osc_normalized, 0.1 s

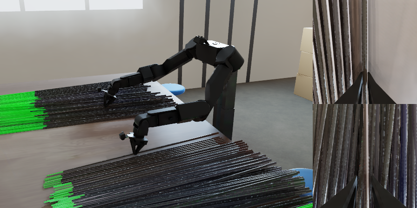R 624 -363 47, 48 0 -88, -1 -100 0, 24. L 605 315 19, 24 3 -97, 11 -99 0, 8. Camera 987 1688 805, -32 -88 -34, -94 34 0

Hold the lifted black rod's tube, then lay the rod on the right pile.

[-0.027, 0.077, 0.096, 0.000, 0.013, 0.037, 0.52, -0.008, -0.034, 0.103, -0.050, -0.005, 0.031, 1.00]
